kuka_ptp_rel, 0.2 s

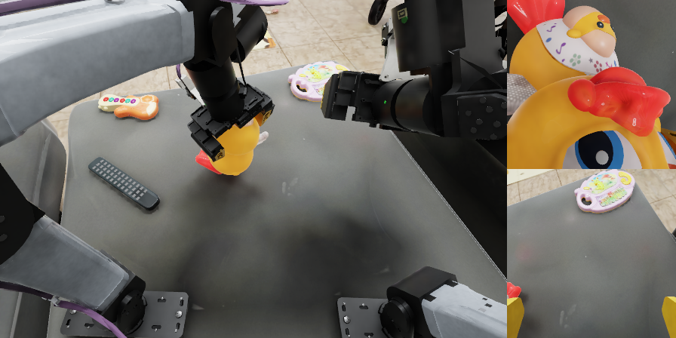R joints 28 55 58 -45 19 23, 275 -147 262, 77 4 -63, -2 -100 -9, 92. L joints -31 88 77 -64 4 -73, 273 53 175, 19 -19 -96, 64 -72 27, 82. Camera -70 26 551, 58 0 -81, 3 -100 2

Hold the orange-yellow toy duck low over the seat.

R: GRIP(92.8)
L: PTP_REL {A1 -5.49, A2 -4.55, A3 -4.85, A4 2.74, A5 -8.08, A6 -0.39}
L: GRIP(41.3)
